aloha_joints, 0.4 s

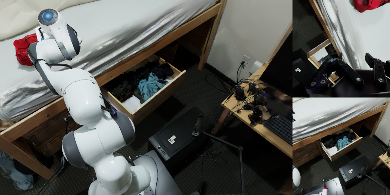R joints -12 -2 6 -96 -6 124 102, 666 -89 124, 48 -14 -87, 83 -24 50, 64. Camera -222 15 855, 48 -30 -82, -53 -85 0
[-0.211, -0.032, 0.104, -1.675, -0.109, 2.160, 1.774, 0.72]

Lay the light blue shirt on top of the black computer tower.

[-0.304, -0.160, 0.028, -2.058, -0.130, 2.372, 1.884, 0.72]
